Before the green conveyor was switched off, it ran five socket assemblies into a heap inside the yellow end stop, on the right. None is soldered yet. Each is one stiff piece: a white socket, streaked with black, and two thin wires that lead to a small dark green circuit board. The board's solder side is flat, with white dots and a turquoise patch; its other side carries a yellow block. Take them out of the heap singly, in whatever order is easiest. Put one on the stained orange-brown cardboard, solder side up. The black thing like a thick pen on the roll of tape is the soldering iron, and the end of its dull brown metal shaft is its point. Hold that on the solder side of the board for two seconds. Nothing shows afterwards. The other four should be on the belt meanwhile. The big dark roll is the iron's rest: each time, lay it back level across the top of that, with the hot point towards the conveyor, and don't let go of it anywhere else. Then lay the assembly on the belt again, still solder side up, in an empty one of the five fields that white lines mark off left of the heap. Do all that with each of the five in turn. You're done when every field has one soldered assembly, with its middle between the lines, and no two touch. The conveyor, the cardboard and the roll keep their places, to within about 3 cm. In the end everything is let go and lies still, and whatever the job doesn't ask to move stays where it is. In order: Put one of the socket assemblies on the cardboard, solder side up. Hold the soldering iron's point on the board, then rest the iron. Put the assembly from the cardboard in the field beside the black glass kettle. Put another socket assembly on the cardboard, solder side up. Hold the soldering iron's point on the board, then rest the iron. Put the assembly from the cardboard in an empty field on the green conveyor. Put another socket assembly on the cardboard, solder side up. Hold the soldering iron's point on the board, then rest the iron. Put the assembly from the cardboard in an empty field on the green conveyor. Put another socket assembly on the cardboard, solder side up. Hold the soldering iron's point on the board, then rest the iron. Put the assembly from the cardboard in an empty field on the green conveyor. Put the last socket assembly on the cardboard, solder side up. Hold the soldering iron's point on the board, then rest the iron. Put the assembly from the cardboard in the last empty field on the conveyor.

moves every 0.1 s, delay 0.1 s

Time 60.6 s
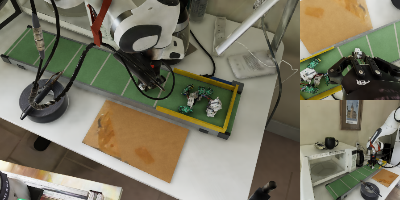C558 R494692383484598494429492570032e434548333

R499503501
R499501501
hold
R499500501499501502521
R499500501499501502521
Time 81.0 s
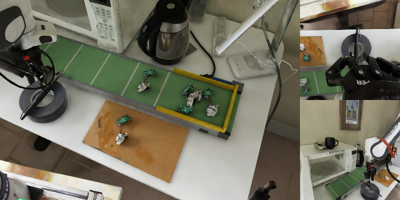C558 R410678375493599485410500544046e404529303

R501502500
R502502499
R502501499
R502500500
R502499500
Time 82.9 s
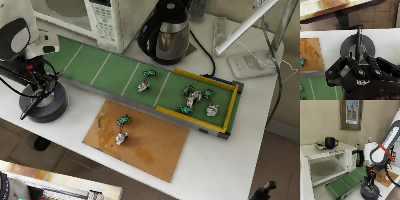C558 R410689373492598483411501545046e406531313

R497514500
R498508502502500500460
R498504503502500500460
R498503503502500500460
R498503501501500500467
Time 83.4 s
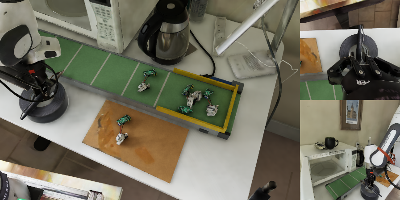C558 R410691373493598484411501545025e406532316

R498503500501500501475
R498503499500500501481
R498503499500500501481
R498503499500500501481
R498503499
R498503499
R498503499
R498503499
R506489493
R514475487499501502490
R526471479495504505490
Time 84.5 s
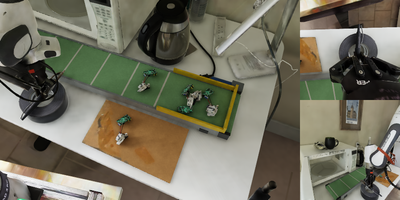C558 R410691373493598484410501544020e407532315

R535468472492508507490
R540468469490510509490
R529475477492508508490
R528478479492508509490
R528480478491509509490
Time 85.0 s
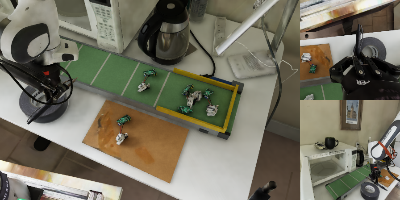C558 R423685363484596476415499553020e409530309

R533481475489510510490
R527483482492508509490
R529484481491508509490
R531485479490509510490
R536485475488510511490
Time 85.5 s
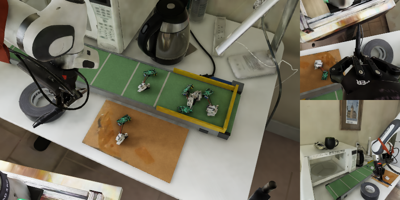C558 R433681355472591468422497562020e413531309

R530488482490507509490
R532488481490507509490
R532487480489507509490
R533486478489507509490
R533487479489507508490
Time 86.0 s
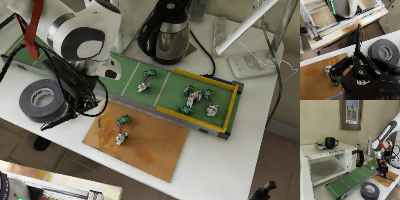C558 R443679347459583463429497571020e419533312

R525489484492504506490
R521489486492503505490
R518489487493502504490
R518488487493502504490
R518487488494502504490
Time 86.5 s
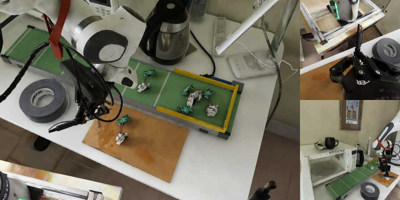C558 R449678344452579461434498575020e423535316

R517487488494501504490
R516488488494501503490
R515488488494501503490
R514488488495501503490
R513488489495501503490
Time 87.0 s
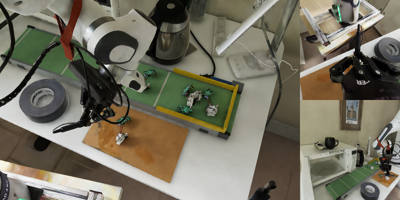C558 R453678341449576459436499577020e426536318

R511488491496500503490
R509489492496500502490
R507489493497499502490
R506489493497499502490
R506488493497499502490
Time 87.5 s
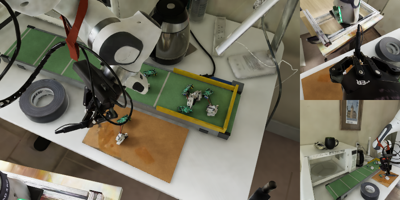C558 R454677340448574458437499577020e427537319

R506490495
R504493496
R501496498
hold
hold
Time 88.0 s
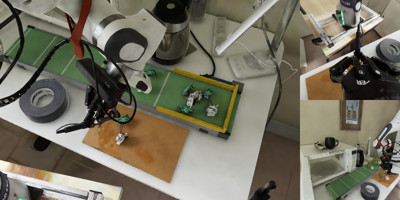C558 R456675339447573456436500577020e427537318

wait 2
R505508500
R511514501
R513516501
R512519501
R509521501
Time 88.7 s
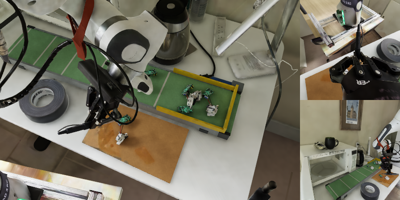C558 R457676339447572456436500577020e429538320

R506520501
R504518502
R502516502
R502514503502501498490
R500514503502501498490
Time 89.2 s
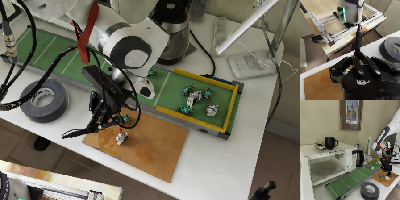C558 R458681338447571455435501576020e431541323

R499514502502502498490
R498512502502502499490
R498511502502502499490
R498510503503502499490
R498510503503502498490
R498510503503502498490
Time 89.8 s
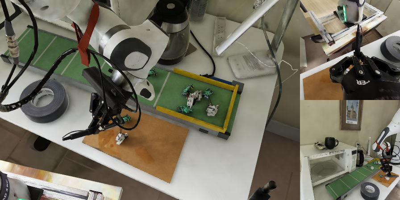C558 R458682337447572455435501576020e431541324

R497509503502502499490
R497506503
R498504503
R499502502
hold
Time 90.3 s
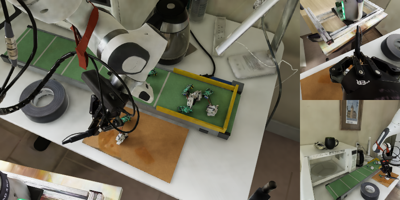C558 R457685338447573457437500577020e431541324

hold
R499500500
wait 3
R499500499
hold
R499500498
R499500498
R499501498
R499501498
hold
hold
